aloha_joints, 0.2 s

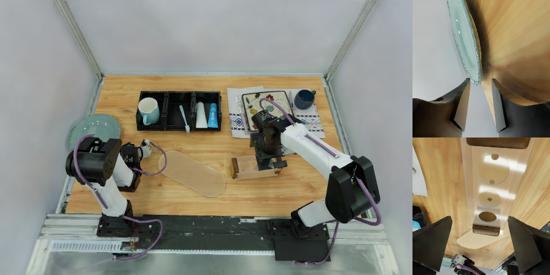R joints 28 84 61 -61 6 109, 240 -162 108, 15 -5 -99, -98 -16 -14, 84. L joints -4 101 8 63 -37 70, 283 414 31, 72 55 -41, -32 -25 -91, 34. Camera -172 10 947, 51 2 -86, 2 -100 -1
[-0.070, 1.764, 0.140, 1.107, -0.649, 1.225, 0.40, 0.485, 1.459, 1.066, -1.060, 0.108, 1.901, 1.00]

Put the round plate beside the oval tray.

[-0.069, 1.761, 0.135, 1.112, -0.665, 1.225, 0.39, 0.494, 1.476, 1.038, -1.068, 0.136, 1.944, 1.00]
